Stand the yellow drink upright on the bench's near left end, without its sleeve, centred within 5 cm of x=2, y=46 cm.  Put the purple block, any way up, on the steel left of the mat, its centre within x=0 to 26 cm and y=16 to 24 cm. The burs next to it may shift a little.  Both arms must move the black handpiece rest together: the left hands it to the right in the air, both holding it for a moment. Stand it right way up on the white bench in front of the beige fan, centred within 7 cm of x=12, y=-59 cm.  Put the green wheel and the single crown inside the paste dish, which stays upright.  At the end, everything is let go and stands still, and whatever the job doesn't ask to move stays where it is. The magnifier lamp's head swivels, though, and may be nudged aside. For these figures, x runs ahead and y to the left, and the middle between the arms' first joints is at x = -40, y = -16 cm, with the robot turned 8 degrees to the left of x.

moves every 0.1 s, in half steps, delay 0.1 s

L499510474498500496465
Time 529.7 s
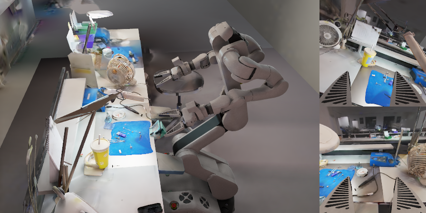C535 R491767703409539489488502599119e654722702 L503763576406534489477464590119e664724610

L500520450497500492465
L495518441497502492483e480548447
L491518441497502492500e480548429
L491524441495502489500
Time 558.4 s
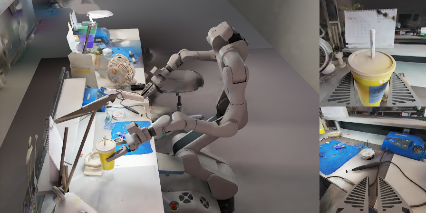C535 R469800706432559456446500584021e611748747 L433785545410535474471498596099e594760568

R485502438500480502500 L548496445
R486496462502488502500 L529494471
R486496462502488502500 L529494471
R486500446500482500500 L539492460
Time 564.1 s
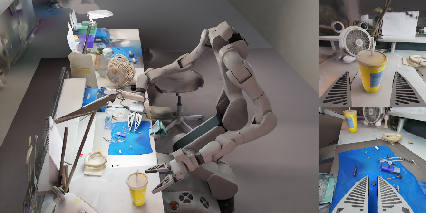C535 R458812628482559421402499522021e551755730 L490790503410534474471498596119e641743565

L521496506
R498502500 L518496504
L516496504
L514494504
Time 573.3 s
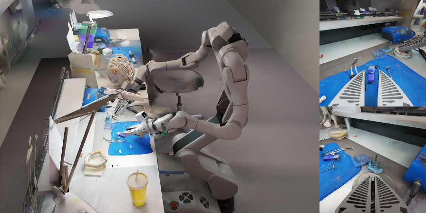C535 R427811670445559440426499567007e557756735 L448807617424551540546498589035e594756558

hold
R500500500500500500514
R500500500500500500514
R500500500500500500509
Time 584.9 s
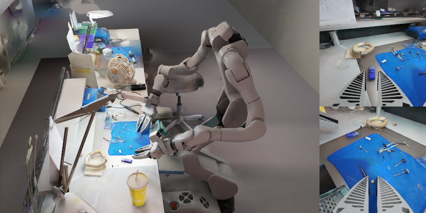C535 R468814627459575448420499561020e558759726 L467802561418552524527497596033e621744550

hold
hold
hold
R502500500500500498495
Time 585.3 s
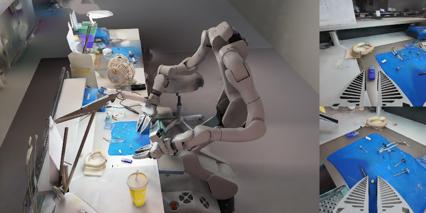C535 R468814627459575448420499561020e558759726 L467802561418552524527497596033e621744550

R500500500500500498495
R500500502500500500495
R502500500500500500495
R502500500500500500495
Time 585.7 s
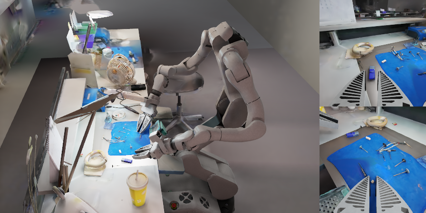C535 R468814627460575448420499561014e557759726 L467802561418552524527497596033e621744550

R500498500500500500495
hold
hold
hold
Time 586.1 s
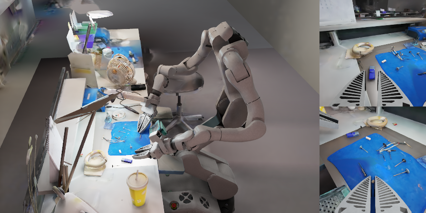C535 R469814627459575448420499561008e557759726 L467802561418552524527497596033e621744550

hold
R500496500
R500490500
R502480502
R504472502
R507468507e486492515
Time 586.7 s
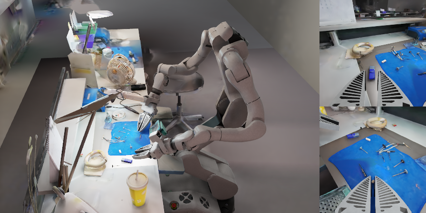C535 R469811627459575448421499561008e557759726 L467802561418552524527497596033e621744550

R511468509e486488521
R498480514
R497494508
hold
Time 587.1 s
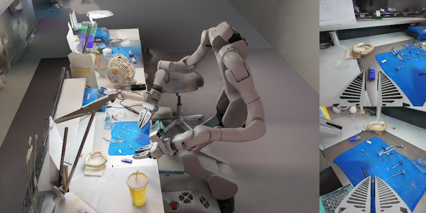C535 R470806628460575448420499561008e555757728 L467802561418552524527497596033e621744550

hold
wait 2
R479498522493502505500
R461496542487502511500
R453504561487504511500
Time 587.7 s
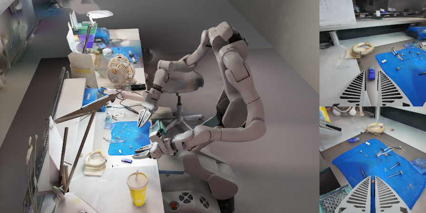C535 R468805630458572446421499561008e556756732 L467802561418552524527497596033e621744550

R454508565491504509500
R454510565491504509500
R469508545493502505500
R471510547498502502500
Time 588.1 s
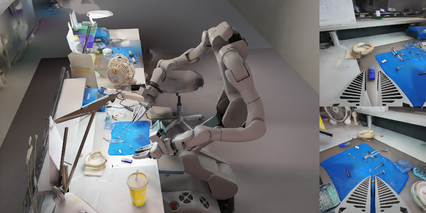C535 R458805641452565441422499563008e561752745 L467802561418552524527497596033e621744550

R460504552498504502500
R451504561
R469506543
R463502544502502500500
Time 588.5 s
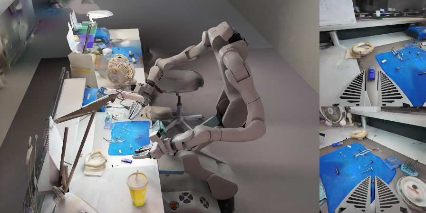C535 R452805651450564441423500564008e561749749 L467802561418552524527497596033e621744550

R456498551504504498500
R445496562506504499500
R465500542
R465502542509504493500
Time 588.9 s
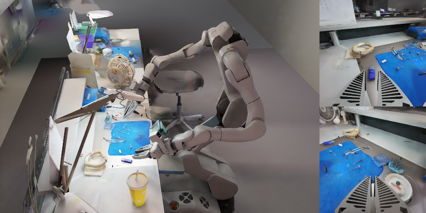C535 R444805660450565443424499566008e557746750 L467802561418552524527497596033e621744550

R463502544511504489500
R461496542511502491500
R468496533509500493500
R475498527507502495500
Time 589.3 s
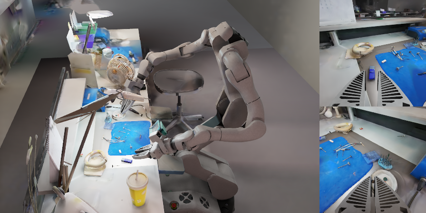C535 R437806668453572449426500567008e550743750 L467802561418552524527497596033e621744550

R480508518
R491520507
R496520504502500498500
R494516501
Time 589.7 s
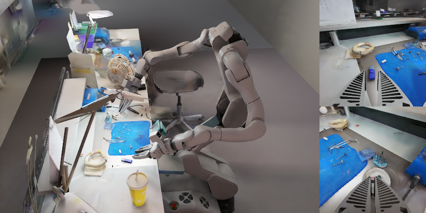C535 R434808671454574451426499568008e547742749 L467802561418552524527497596033e621744550

R494514501
R496512502
R496510500
R496512500502498500500
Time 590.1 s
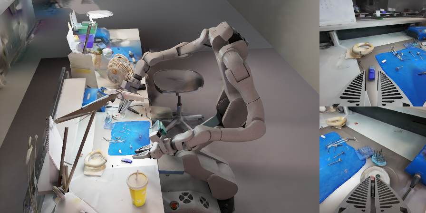C535 R433810672455575452427499568008e546742748 L467802561418552524527497596033e621744550

R498510500
R496504498
hold
hold
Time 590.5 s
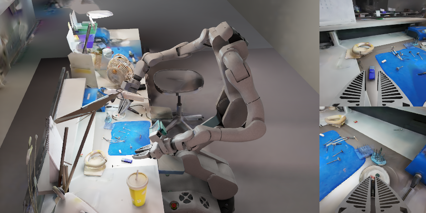C535 R433811672455575452426499568008e545742747 L467802561418552524527497596033e621744550

hold
hold
hold
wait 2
R500500500500500500513
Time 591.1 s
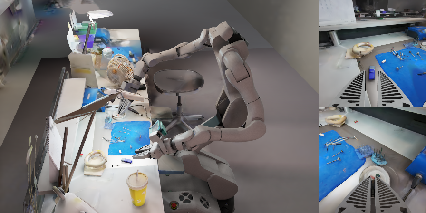C535 R433812672455575452426499567008e545743747 L467802561418552524527497596033e621744550

R500500500500500500513
R500500500500500500509
hold
hold
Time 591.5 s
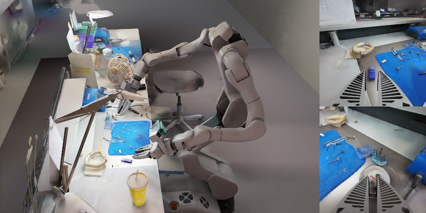C535 R433812672455575452426499567020e545742747 L467802561418552524527497596033e621744550

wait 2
R504482504
R505464507
R520450522
R532446536
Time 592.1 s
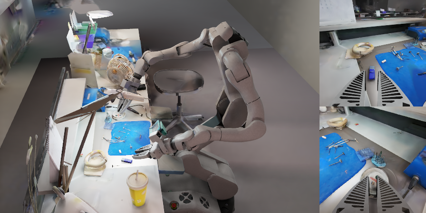C535 R433806672455575451426499567020e546741749 L467802561418552524527497596033e621744550

R543456547
R551464552
R536488534
R520508516
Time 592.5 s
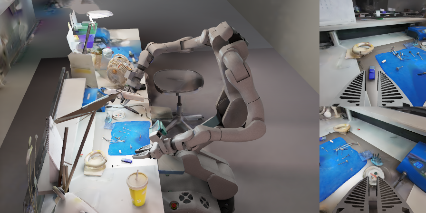C535 R440796680454574451426498567020e550736757 L467802561418552524527497596033e621744550

R509506505
R506504503
R504502502
R504502502
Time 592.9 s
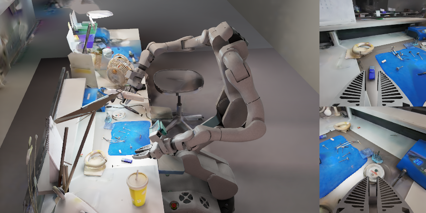C535 R441796681455575452426498567020e551736758 L467802561418552524527497596033e621744550

hold
hold
hold
hold
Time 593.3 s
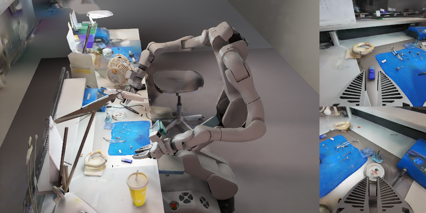C535 R441797681455575452426499567020e551736758 L467802561418552524527497596033e621744550

hold
hold
hold
hold
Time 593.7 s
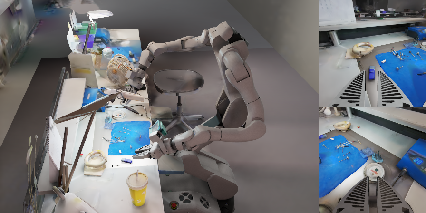C535 R441797681455575452426499567020e551736758 L467802561418552524527497596033e621744550

hold
hold
hold
hold
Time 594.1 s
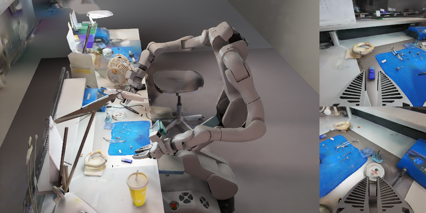C535 R441797681455575452426499567020e551736758 L467802561418552524527497596033e621744550

hold
hold
hold
hold
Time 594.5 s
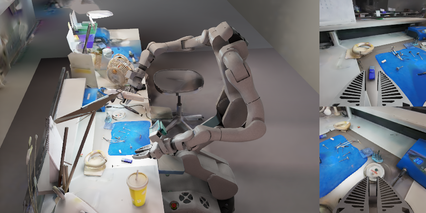C535 R441797681455575452426499567020e551736758 L467802561418552524527497596033e621744550

done
